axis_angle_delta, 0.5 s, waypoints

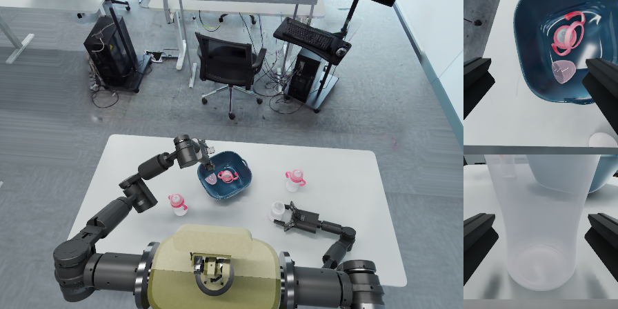R 369 -241 47, 27 94 -20, 96 -28 1, 75. L 547 100 247, 36 -19 -91, -88 -38 -27, 75. Camera -80 -42 1289, 53 3 -85, 7 -100 1

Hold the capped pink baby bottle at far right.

right position: -0.5 -1.5 1.7; rotation: -0.64 0.10 0.76 0.1; gripper: 7.7
left position: 0.0 0.0 0.0; gripper: 7.7
